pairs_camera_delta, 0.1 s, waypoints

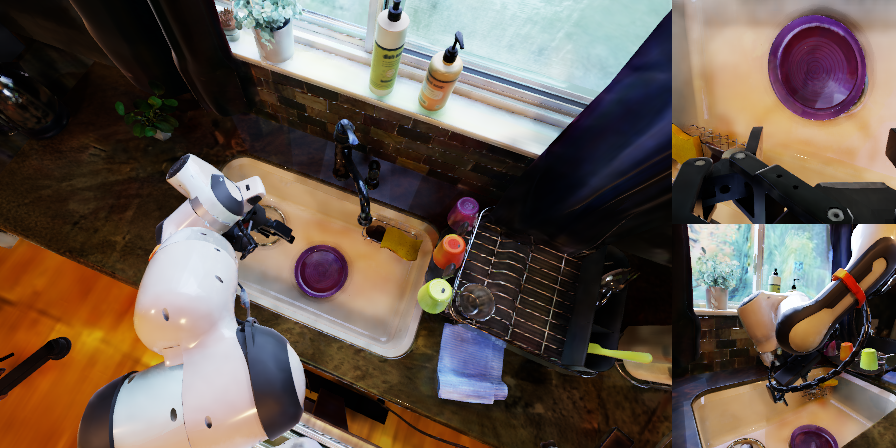R -154 40 915, 47 46 75, -80 -14 58, 90. Camera 912, 1 -33 -94

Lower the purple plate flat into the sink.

position x=-1 y=-19 z=-63 rotation rx=-0.1 ry=-0.3 rz=-0.1 grip=-1
